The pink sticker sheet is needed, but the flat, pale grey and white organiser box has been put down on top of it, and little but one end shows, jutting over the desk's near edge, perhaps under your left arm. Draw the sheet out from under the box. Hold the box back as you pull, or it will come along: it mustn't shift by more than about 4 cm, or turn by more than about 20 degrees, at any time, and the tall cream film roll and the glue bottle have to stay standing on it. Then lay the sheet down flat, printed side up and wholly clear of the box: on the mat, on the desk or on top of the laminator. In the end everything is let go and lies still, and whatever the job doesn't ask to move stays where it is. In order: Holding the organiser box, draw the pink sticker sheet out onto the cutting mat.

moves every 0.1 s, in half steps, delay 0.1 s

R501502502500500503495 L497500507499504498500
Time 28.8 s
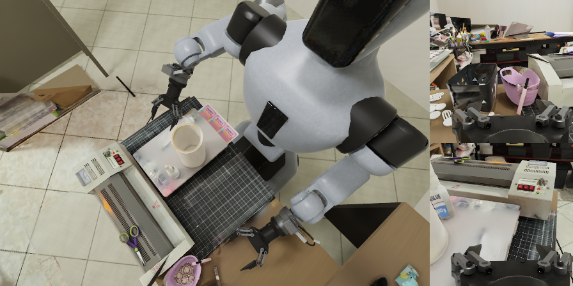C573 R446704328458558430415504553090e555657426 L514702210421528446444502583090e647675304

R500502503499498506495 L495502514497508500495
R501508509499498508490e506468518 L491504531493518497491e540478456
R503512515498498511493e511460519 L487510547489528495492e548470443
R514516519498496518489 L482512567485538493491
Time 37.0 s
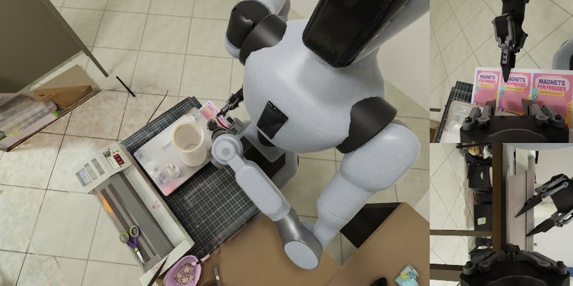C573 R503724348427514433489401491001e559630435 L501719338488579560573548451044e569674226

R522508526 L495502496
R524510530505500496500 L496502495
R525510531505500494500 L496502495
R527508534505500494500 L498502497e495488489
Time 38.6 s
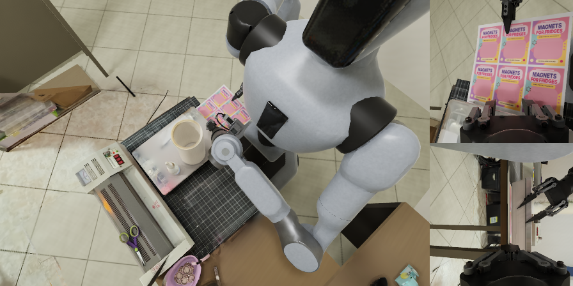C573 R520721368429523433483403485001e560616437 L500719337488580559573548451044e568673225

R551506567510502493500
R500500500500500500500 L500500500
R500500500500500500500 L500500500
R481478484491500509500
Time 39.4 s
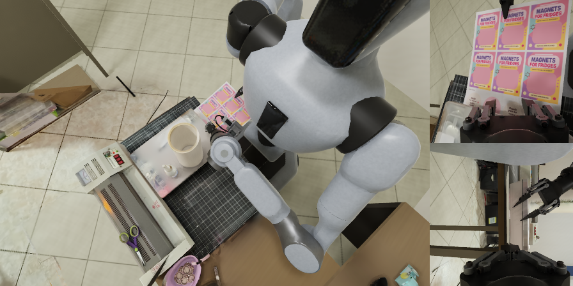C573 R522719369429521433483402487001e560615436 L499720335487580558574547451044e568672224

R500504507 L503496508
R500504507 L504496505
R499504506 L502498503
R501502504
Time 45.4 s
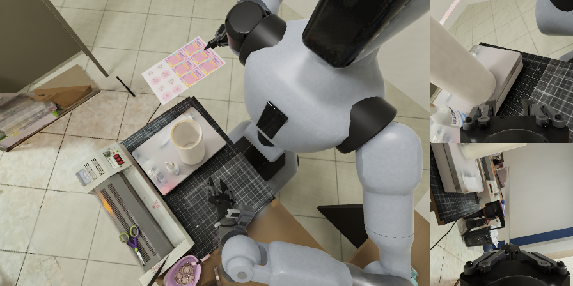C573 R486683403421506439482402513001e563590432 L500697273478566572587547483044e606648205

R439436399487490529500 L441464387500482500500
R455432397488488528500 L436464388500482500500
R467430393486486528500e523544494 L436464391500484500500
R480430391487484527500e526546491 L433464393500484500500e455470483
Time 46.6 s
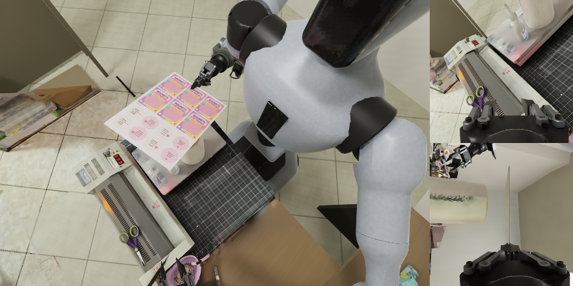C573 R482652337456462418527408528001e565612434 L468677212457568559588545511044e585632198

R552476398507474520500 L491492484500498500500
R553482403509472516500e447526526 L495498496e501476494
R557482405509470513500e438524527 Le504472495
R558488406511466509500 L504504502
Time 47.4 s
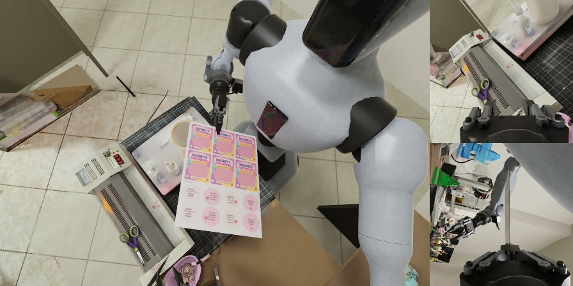C573 R504649298501474404528407526001e543628441 L466676208456569558588546513044e584627197

R552530415517466493500 L503504498
R542552428523472491500e398580482 L500500500
R534568438529476492500e406570476
R528584457533482494500
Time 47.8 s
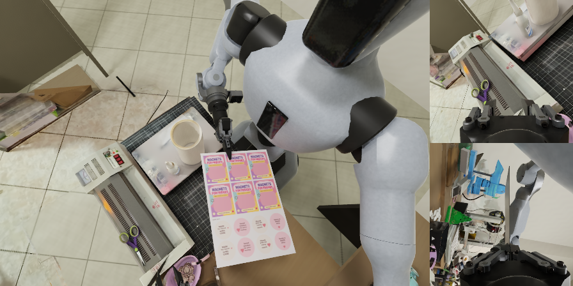C573 R513659282521489403517403515001e524645439 L466676208457569558588545512044e584624196

R526586471533486494500 Le502476496
R528590484534488493500 Le502476496
R533590494534490493500e449516487 L503502498
R530596498533492494500e452516485
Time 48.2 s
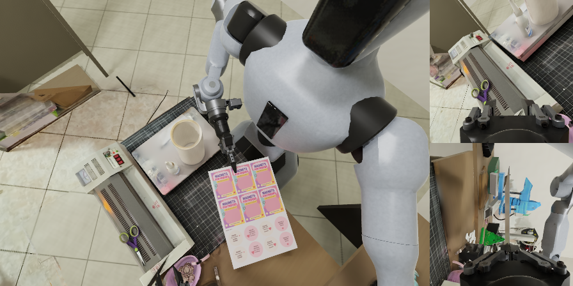C573 R519677276530511405511401492001e514654435 L466676209457569558588545512044e584622196

R528602497534494495500
R515606489533498501500
R505602479530502503500
R495594469525506504500 Le500480497
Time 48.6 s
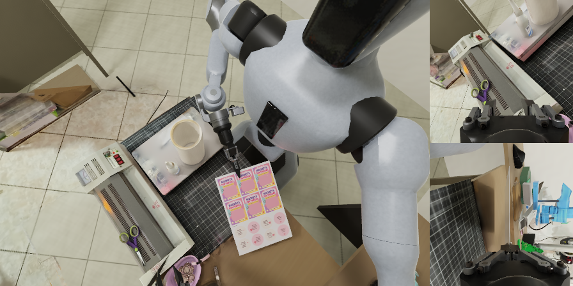C573 R523698275533533412511406469001e509661430 L466676209457569558588545512044e584621196

R492588461521508505500e505566449 Le500480497
R490574458516508505500e507560448
R489562461514508505500
R489546464510508503500
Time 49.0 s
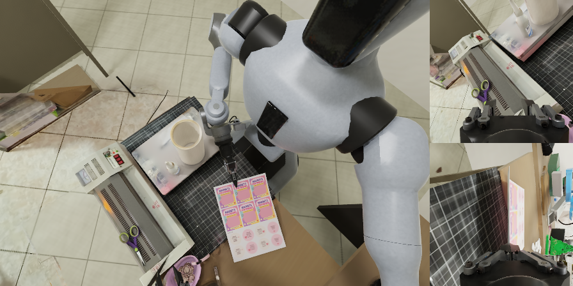C573 R522715268527547416512412455001e511673421 L466676209457569558588545512044e584619196

R492538469508506501500
R495526479507504503500
R495516486
R496508495
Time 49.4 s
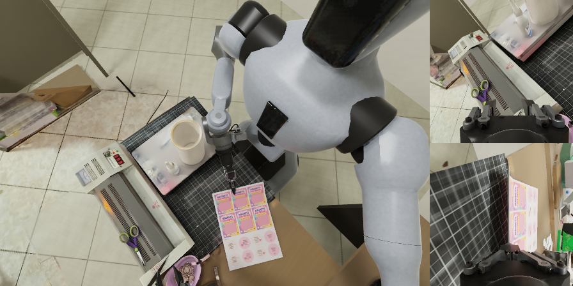C573 R521721262523551417512414450001e514679414 L466676209457569558588545512044e584619196

R497506500 Le500488500
R498504501 Le500488500
R498504501
hold
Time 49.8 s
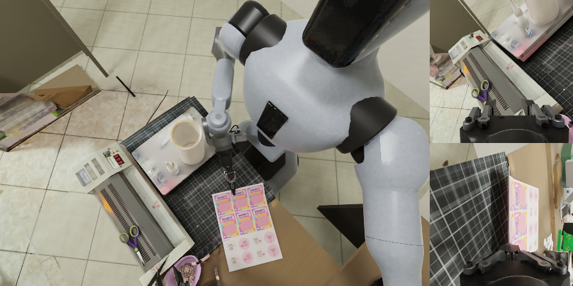C573 R520722262523551417512414450001e514680414 L466676209457569558588545512044e584618196

hold
hold
hold
hold
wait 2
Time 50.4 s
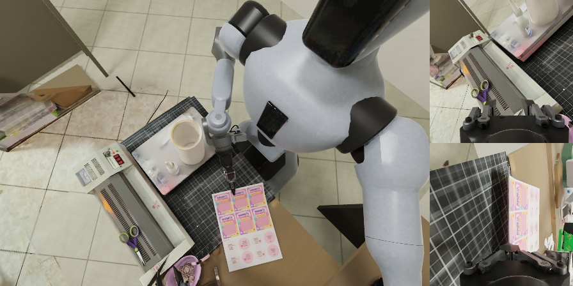C573 R520722262523552417512414450001e514680414 L466676209457569558588545512044e584618196

R500500500500502500519
R500500500500502500520
R503498500500500500515
hold
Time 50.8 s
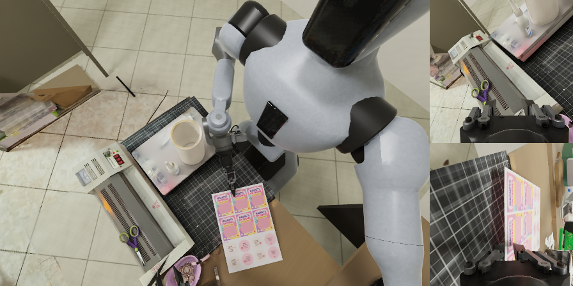C573 R520722262522552417512415449018e514680414 L466676209457569558588545512044e584618196

hold
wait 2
R496496518
R490492537
R484480546501500502506
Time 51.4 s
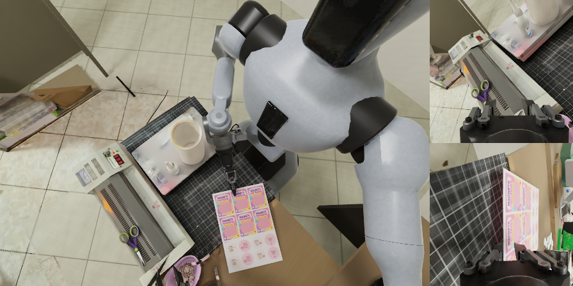C573 R520721264523551417511414450019e514678415 L466676209457569558588545512044e584618196

R486466542501500502506
R482440523500500500524
R474426509500502500521
R479448498500500503515
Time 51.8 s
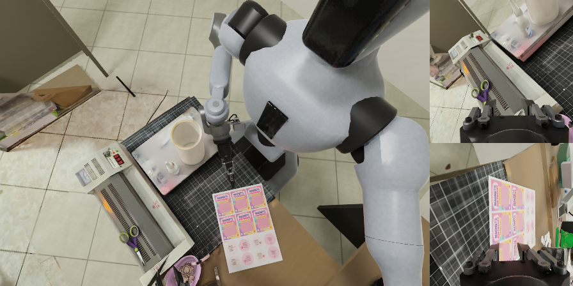C573 R518713270523552418510415449036e511672422 L466676209457569558588545512044e584618196

R489480498
R494500499
R496500501
R497502502
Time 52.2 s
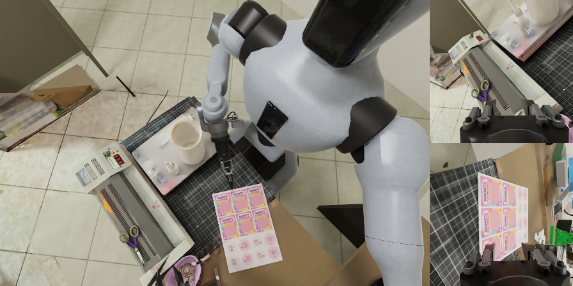C573 R516708270523552418511415449045e510672421 L466676209457569558588545512044e584618196

R497502502
hold
hold
hold
hold
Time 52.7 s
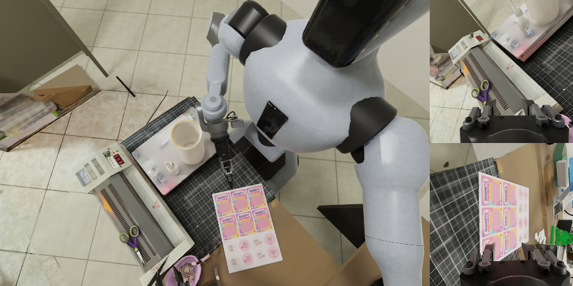C573 R516708270523552418512415449045e509672422 L466676209457569558588545512044e584618196

hold
hold
hold
hold
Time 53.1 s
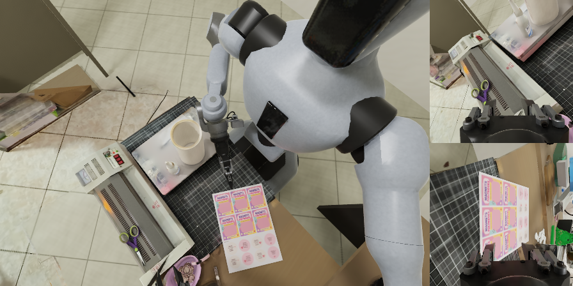C573 R516708270523552418512415449045e509672422 L466676209457569558588545512044e584618196

hold
hold
hold
hold
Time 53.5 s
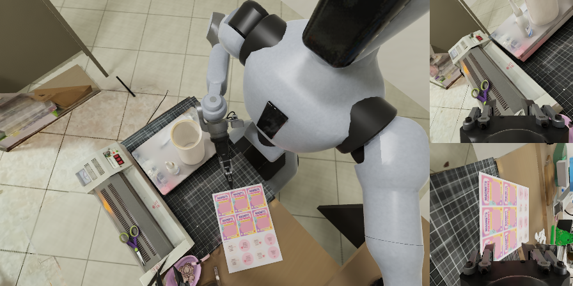C573 R516708270523552418512415449045e509672422 L466676209457569558588545512044e584618196

done
